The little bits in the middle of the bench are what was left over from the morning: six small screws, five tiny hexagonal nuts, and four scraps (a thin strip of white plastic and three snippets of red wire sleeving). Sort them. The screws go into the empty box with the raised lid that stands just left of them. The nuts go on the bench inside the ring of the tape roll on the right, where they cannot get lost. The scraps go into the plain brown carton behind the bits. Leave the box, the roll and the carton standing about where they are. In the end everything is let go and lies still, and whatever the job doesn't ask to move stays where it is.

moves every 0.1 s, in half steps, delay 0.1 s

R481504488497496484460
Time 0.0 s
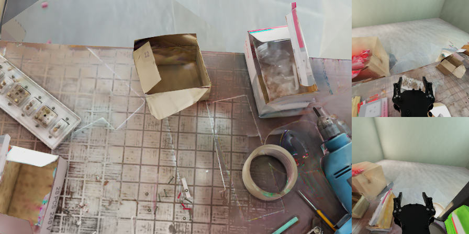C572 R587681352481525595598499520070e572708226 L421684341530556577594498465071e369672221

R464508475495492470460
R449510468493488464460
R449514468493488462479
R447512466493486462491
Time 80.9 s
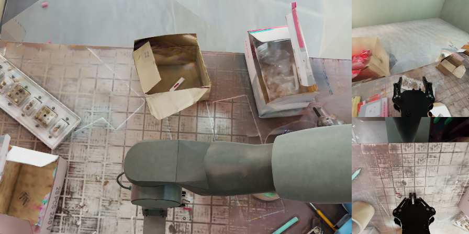C572 R494737286499600500400499509004e565631279 L421684341530556577594498465071e369672221

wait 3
R502472500
R502442500
R498452504
R496482504
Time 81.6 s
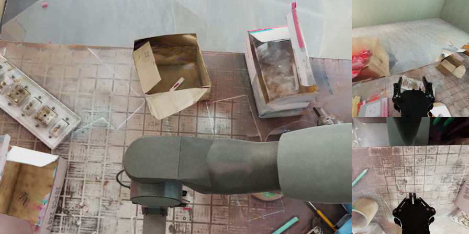C572 R494732286500600500400500510004e566629278 L421684341530556577594498465071e369672221

hold
hold
R472488500501500506497
R442480501501502510497
R432478502503504512497
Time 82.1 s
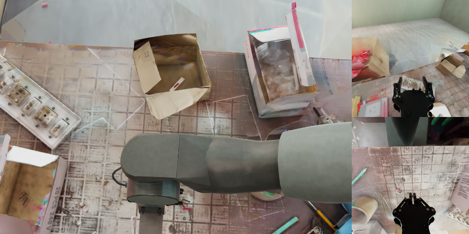C572 R491729286498600500401498510004e565628278 L421684341530556577594498465071e369672221

R430478500503502512497
R430476498501502514497
R426476500501504514497
R450484500501502508497
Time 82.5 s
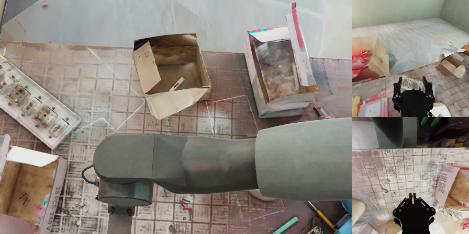C572 R477725286489599502401489512004e560629280 L421684341530556577594498465071e369672221

R448484498503502510497
R436480499503504512497
R432476498501502512497
R432478500501504514497
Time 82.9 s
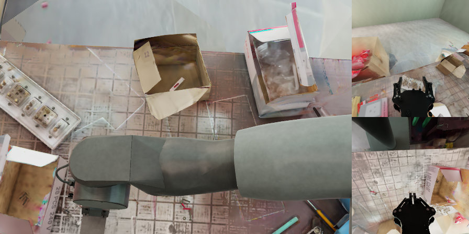C572 R466721286482598504403482514004e554630280 L421684341530556577594498465071e369672221

R428478502501504516497
R446484501501502512497e484528503
R446486503501504514497e488534503
R438488499502506518497
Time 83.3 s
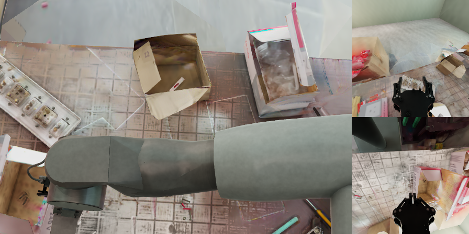C572 R453717287473596506405472516004e549633281 L421684341530556577594498465071e369672221

R434492502502506520497
R440498505502504520497
R454516506501502512497e484548501
R466530503e480552500
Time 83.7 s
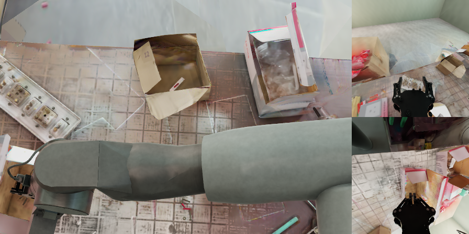C572 R441717288461592509410460518004e546638281 L421684341530556577594498465071e369672221

R472536498
R476534502
R480532504
R484526503e486534495
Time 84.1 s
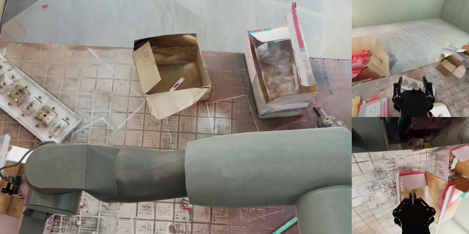C572 R436723288460591508411459519004e542646280 L421684341530556577594498465071e369672221

R490516501e494534497
R490512497
R488512499
R488514499
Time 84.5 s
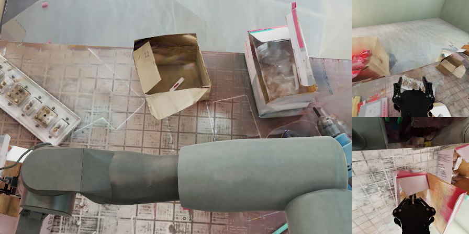C572 R434727289461592509410460518004e540652279 L421684341530556577594498465071e369672221

R492510495e499530494
R492508495e499528492
R492508503
R490512497
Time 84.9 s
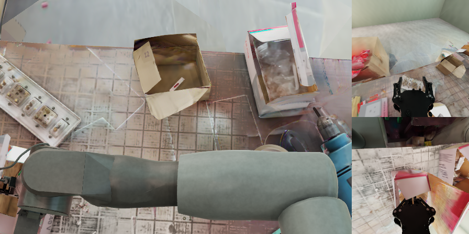C572 R433729290461591510410460518004e539661277 L421684341530556577594498465071e369672221

R492508495
R494504497
R498500500
Re500490504
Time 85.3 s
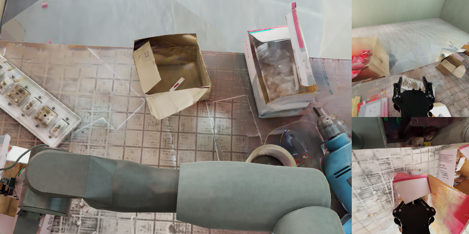C572 R432730289460591509411459518004e539668275 L421684341530556577594498465071e369672221

Re501486506
Re501484506
Re501484506
R500498500500500500514
R500498500500500500508
R508486497500500500505
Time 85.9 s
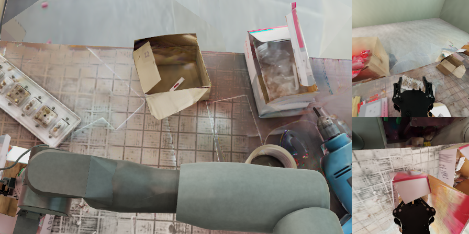C572 R432730289460591508411459519009e539669275 L421684341530556577594498465071e369672221

R516474497e517468517
R520466498e524458520
R526468504
R526464500
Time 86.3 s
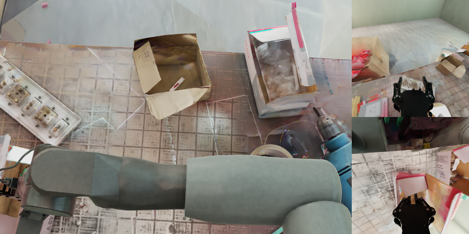C572 R435725288459591508411459519012e542664277 L421684341530556577594498465071e369672221

R526460498
R542460498502498498500e540450517
R560464497501494494500e550438518
R547478506505496494500
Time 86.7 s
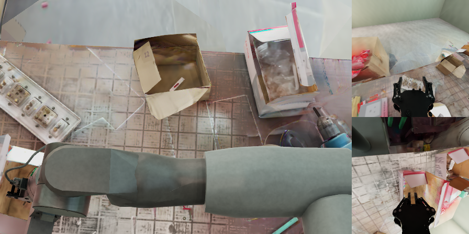C572 R443717286461592507410460517012e549658279 L421684341530556577594498465071e369672221

R547500506503494494500
R562516501503492492500
R573520506503492492500e552462502
R571522504501490490500e548456502
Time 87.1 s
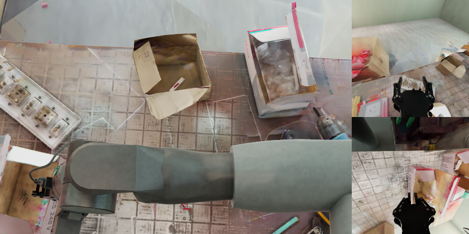C572 R452718286464593507408463512012e557653280 L421684341530556577594498465071e369672221

R575524514505490488500
R557520509503492492500
R557520507501492490500
R565524507501488488500e532466495
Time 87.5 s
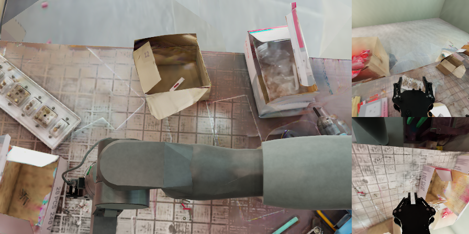C572 R465722287470595506405470505012e565648279 L421684341530556577594498465071e369672221

R569526508503486488500e530460495
R565522511503486486500
R557520509503486486500
R553520510503488488500
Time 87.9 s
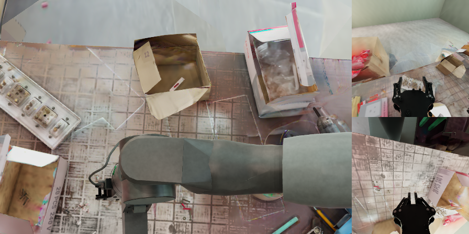C572 R477727288478597504403478494012e570643279 L421684341530556577594498465071e369672221

R549518508501488488500
R545516506499486488500e502468500
R539514507501486488500e494462501
R539512511503486486500
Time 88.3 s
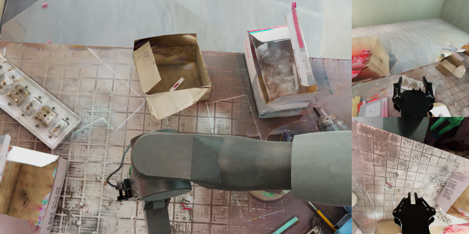C572 R486730289485599502402486484012e571639278 L421684341530556577594498465071e369672221

R533512507501486486500
R529510508499488488500
R518506504499492494500
R516506505499494494500e486472501
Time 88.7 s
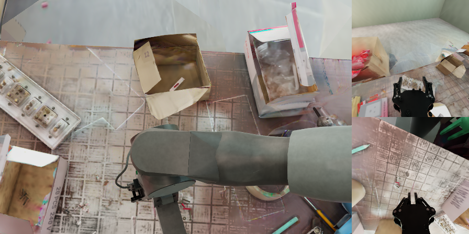C572 R492732290493600501404494474012e570636278 L421684341530556577594498465071e369672221

R516506503499492492500e482468502
R519504508501490490500
R512502505501494494500
R510504505
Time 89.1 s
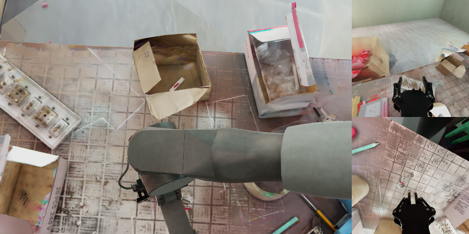C572 R495733290498600500405498468012e568632279 L421684341530556577594498465071e369672221

R514506503500498498500
R516506501
R508504501e498488498
Re494488501
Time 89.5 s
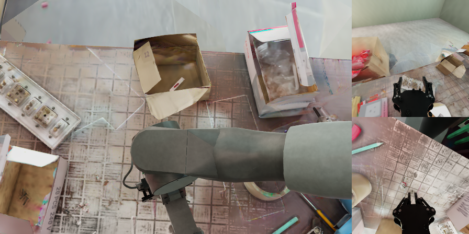C572 R497734291499600500405499467012e568632278 L421684341530556577594498465071e369672221

hold
hold
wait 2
R502506500
R502510498
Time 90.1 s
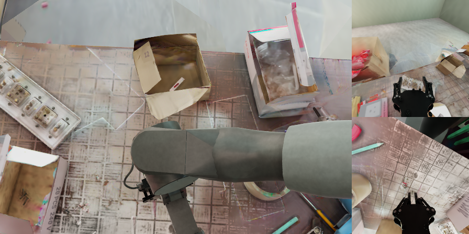C572 R497734291499600500405499467012e568631278 L421684341530556577594498465071e369672221

R502510498
R502512498
R500516498
R500514498
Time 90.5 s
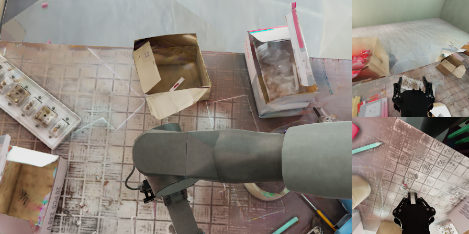C572 R497737290499600500405499468012e567632279 L421684341530556577594498465071e369672221

R500508498
R500506498
R500506498
R500506498
R500506498
R500506498
R500506498
R500506498
R500506498500500500490
R500506498500500500490
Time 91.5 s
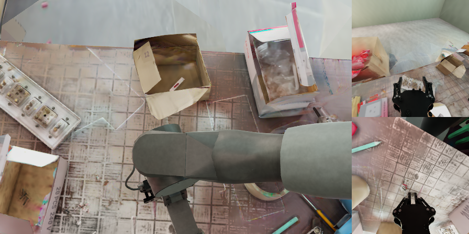C572 R497737291499600501405499468008e567633279 L421684341530556577594498465071e369672221

R500504496
hold
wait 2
R502472498
R502442498
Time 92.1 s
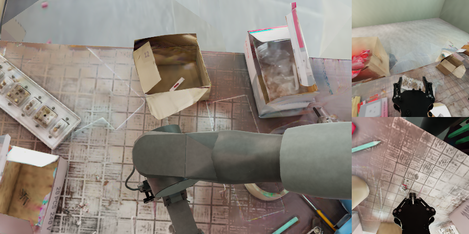C572 R497737290499600500405499468003e567632279 L421684341530556577594498465071e369672221

R498452504
R496480504
hold
hold
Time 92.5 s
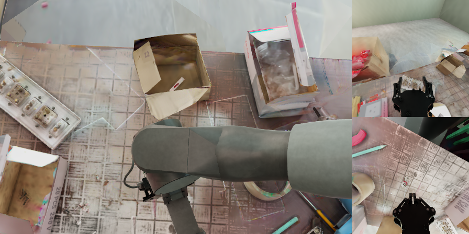C572 R497730290499600500405499468003e568629278 L421684341530556577594498465071e369672221

hold
R472490498500506504498
R441482495501514510498
R437480495503512512498
R439482495501512510498
R433480494501512510498
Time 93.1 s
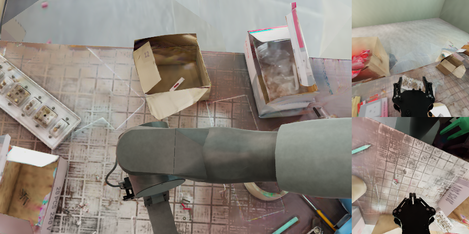C572 R488727289493600501403494476003e565629279 L421684341530556577594498465071e369672221

R427478494501512512498
R455488496501508508498
R455488496501508508498
R439484495499512510498
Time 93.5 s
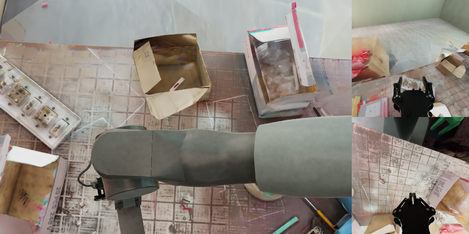C572 R476724289487599503402488484003e559629280 L421684341530556577594498465071e369672221

R429478492499512512498
R431480494499514514498
R429480494499516514498
R445484495499514512498
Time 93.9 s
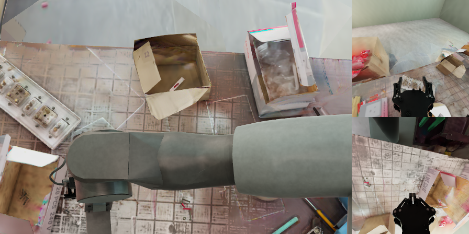C572 R463720288479598504402480494003e554631280 L421684341530556577594498465071e369672221

R443486495499514514498e482526504
R435484495497518516498e480534504
R429486494496518518498
R434490498496520518498
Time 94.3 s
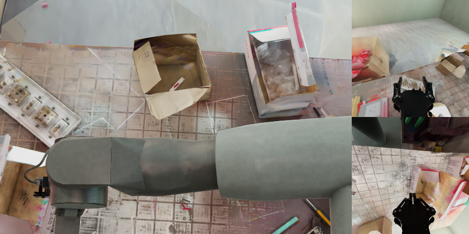C572 R451717287470595507405469506003e550635281 L421684341530556577594498465071e369672221

R444502501495518516498
R450510500495516514498
R464524503497508508498e486552499
R474534502e484552497
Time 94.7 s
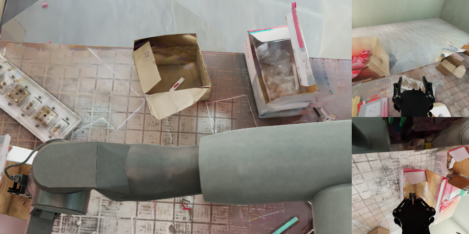C572 R440717288461592509410460518003e546641281 L421684341530556577594498465071e369672221

R478536498
R478532500
R482528502
R486524501e486532495
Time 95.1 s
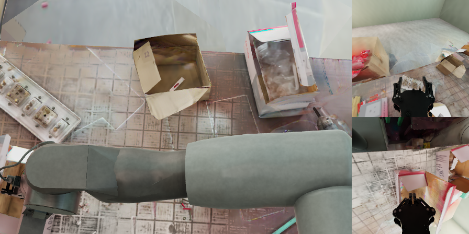C572 R435724288460591508411459518003e542648280 L421684341530556577594498465071e369672221

R490516501e494532495
R490514499
R490512501
R490512501
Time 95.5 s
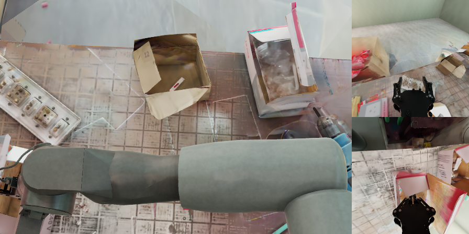C572 R434727289460591509410459518003e540653279 L421684341530556577594498465071e369672221

R492508497
R492510495
R492510501
R490512497
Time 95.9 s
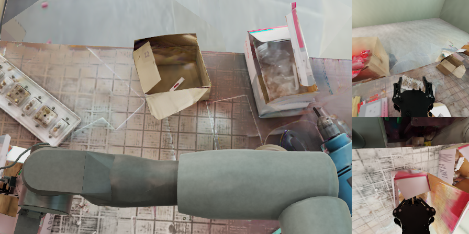C572 R433729290460591509410459517003e540661277 L421684341530556577594498465071e369672221

R491508493
R496504494
Re500496502
Re500492504
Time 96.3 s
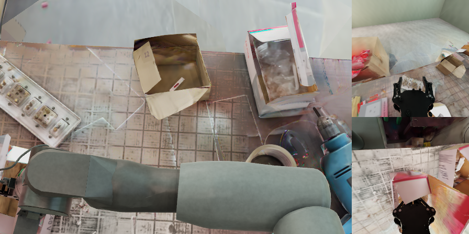C572 R432730289459591508411459518003e539668275 L421684341530556577594498465071e369672221

Re500492504
R500498500500500500514
R500498500500500500509
R508486499500500500506
R516474497e517470515
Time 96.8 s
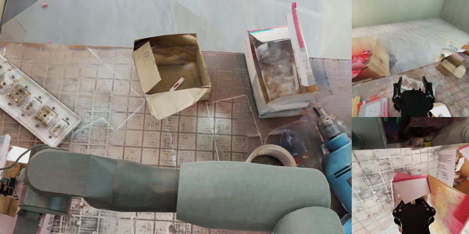C572 R432730289460591508411459518012e540668275 L421684341530556577594498465071e369672221

R522466498e524460518
R526468502
R526464500
R526460496
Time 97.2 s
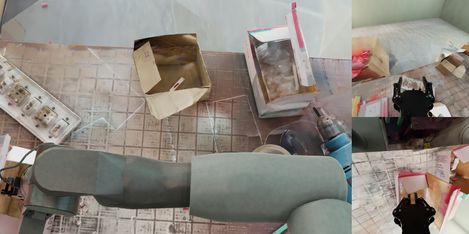C572 R436724288460591508411459518012e544662277 L421684341530556577594498465071e369672221

R542460494502496498500e539450515
R559464491504492496500e552440516
R546478502506494496500
R548500498503494494500
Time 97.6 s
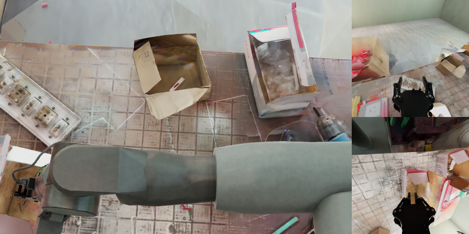C572 R445716287461592508410460514012e553654280 L421684341530556577594498465071e369672221

R563514491503490492500e546470502
R576518492503488492500e556462501
R548510500503494494500
R548512498501494494500
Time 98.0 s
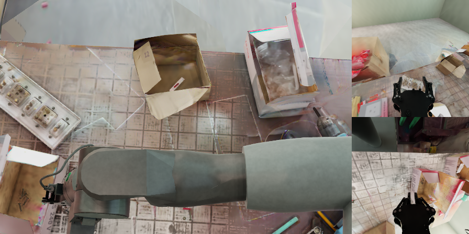C572 R455718285464593507407464508012e560650280 L421684341530556577594498465071e369672221

R559516491501490492500
R572520494503490492500e548470494
R570520492503488492500e545464492
R576522494505486490500
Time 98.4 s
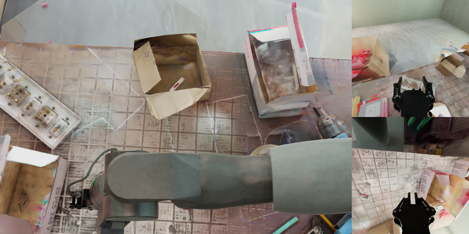C572 R467721283468595506405468501012e568647279 L421684341530556577594498465071e369672221

R558518495503490492500
R558518493501488492500
R566520492503484490500
R546514496501490492500e520474494
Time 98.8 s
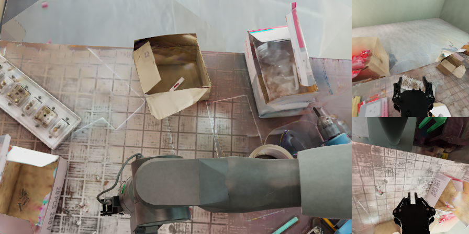C572 R479725282474596505404474491012e575643277 L421684341530556577594498465071e369672221

R540510495501490492500e514470495
R550512496503484490500
R558518495503482488500
R554516495501484488500
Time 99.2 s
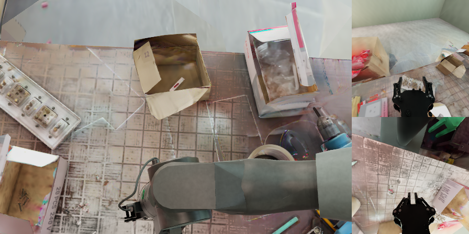C572 R489728281479598504404481480012e579639275 L421684341530556577594498465071e369672221

R548514494501484488500
R546512496501482488500
R542512496501482490500e504476498
R538510497501482490500e500474498
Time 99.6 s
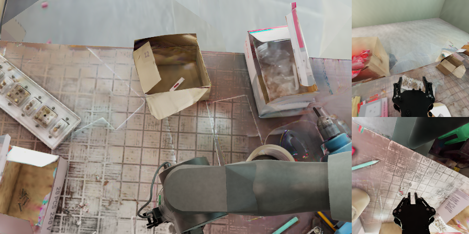C572 R498731279487599502406488468012e581637274 L421684341530556577594498465071e369672221

R536508497501482488500
R528508498499484488500
R518506498499490492500
R514504501499490494500
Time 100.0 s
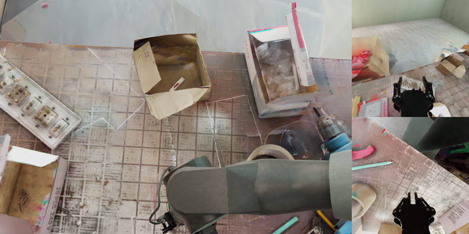C572 R504733279494600501410495457012e581634274 L421684341530556577594498465071e369672221

R516504499499488494500
R516504501499488494500
R512504501500494496500e490482503
R510504501500498498500e494482501
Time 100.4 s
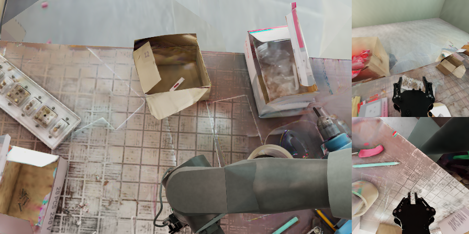C572 R506734278498600500414498450012e580633274 L421684341530556577594498465071e369672221

R514502501502498496500
R514504499
R510502499
R506502499
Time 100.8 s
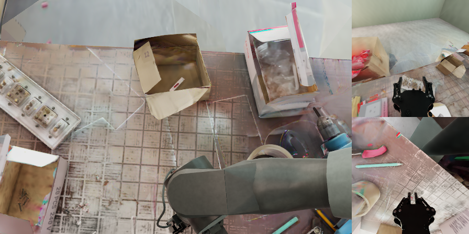C572 R508734278499600500414499449012e580631274 L421684341530556577594498465071e369672221

hold
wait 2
R502506496
R502510496
R502510496
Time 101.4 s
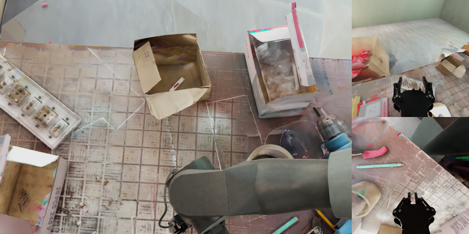C572 R509735278499600501414500449012e580631274 L421684341530556577594498465071e369672221

R500508496
R500506498
R500508498
R500512500
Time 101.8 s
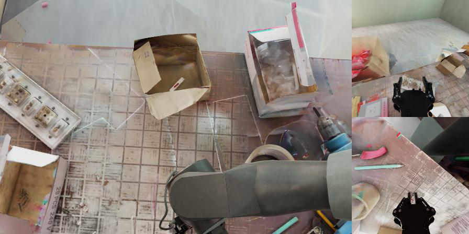C572 R509736278499600501414500449012e580632274 L421684341530556577594498465071e369672221

R500512500
R500508500
R500506498
R502504498
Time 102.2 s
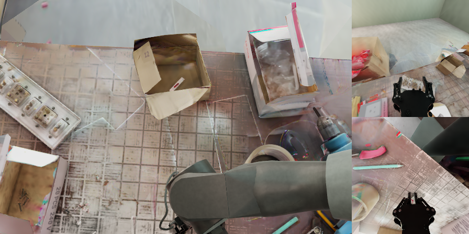C572 R509737278499600501414500449011e580633274 L421684341530556577594498465071e369672221

R502504498
R500504498
R500504498
R502504498
R502504498
R500504498498500500489
R500504498498500500489
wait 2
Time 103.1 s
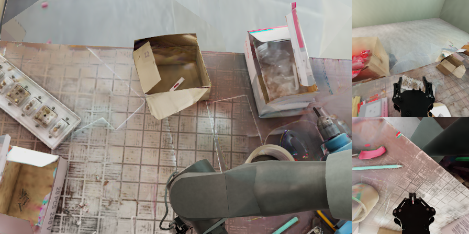C572 R509737278499600500414499449004e580632274 L421684341530556577594498465071e369672221

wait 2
R502472500
R502442500
R497452506
R497480506
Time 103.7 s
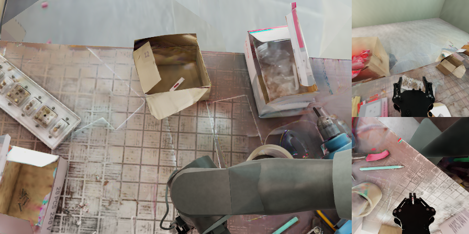C572 R509731277499600499414499449004e581630274 L421684341530556577594498465071e369672221

R500496500
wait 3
R470490505500508504497
R441484509503516510497
R437486511503514510497
